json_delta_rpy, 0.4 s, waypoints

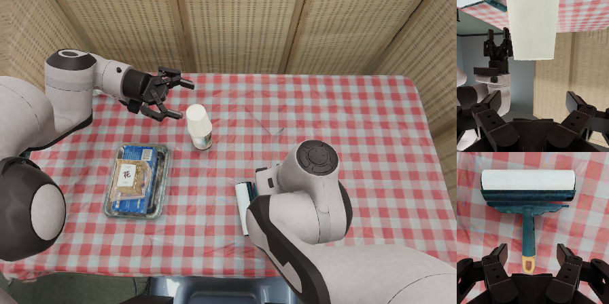R 400 -168 112, 1 0 -100, 98 21 1, 65. L 603 101 261, -23 -97 -10, 97 -23 0, 85. Camera 235 -27 863, 36 2 -93, 5 -100 0

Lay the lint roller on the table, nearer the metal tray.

{"right": {"position": {"x": -4.0, "y": 1.7, "z": 3.0}, "rotation": {"roll": 0.1, "pitch": 0.5, "yaw": 0.0}}, "left": {"position": {"x": 0.1, "y": -0.2, "z": -0.2}, "rotation": {"roll": 0.0, "pitch": -0.1, "yaw": 0.0}}}
